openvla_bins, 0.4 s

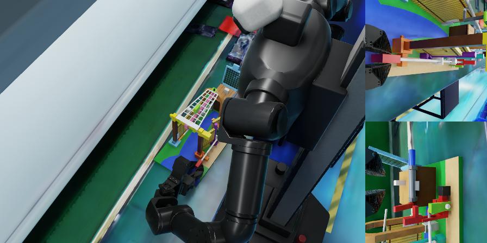R 251 -121 1430, -69 -7 72, -57 68 -47, 20. L 61 167 1367, 50 -33 80, 82 47 -32, 13. Camera 1265, 0 -56 -83

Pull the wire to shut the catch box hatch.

128 128 128 128 128 128 56 126 131 127 128 128 128 31
